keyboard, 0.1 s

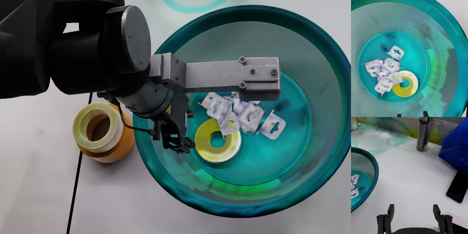R 251 473 167, -22 59 78, 96 -1 29, 70. L -151 578 187, 4 100 0, -3 0 -100, 40. Camera 724, -27 91 32, 96 28 0

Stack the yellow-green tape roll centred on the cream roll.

L> d5 f7 s4 q1 j1
